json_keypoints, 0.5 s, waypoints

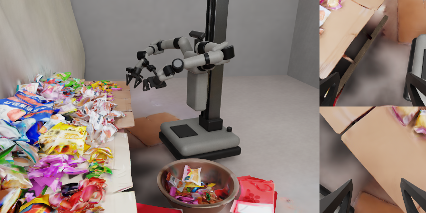R 443 -132 64, 48 23 -84, 61 -78 14, 65. L 407 210 133, 23 -70 -67, -95 -30 -2, 89. Camera 901 1768 613, -31 -88 -34, -94 33 0
{"right": {"points": [384.8, -159.5, 165.4, 416.6, -98.5, 58.3, 468.9, -164.8, 70.0]}, "left": {"points": [379.4, 294.8, 213.7, 354.7, 194.3, 132.0, 459.1, 226.7, 133.8]}}

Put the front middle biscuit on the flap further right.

{"right": {"points": [439.5, -120.8, 135.5, 525.9, -66.0, 59.4, 537.4, -151.5, 59.8]}, "left": {"points": [388.9, 309.8, 207.1, 372.0, 198.6, 138.1, 474.5, 236.6, 138.4]}}
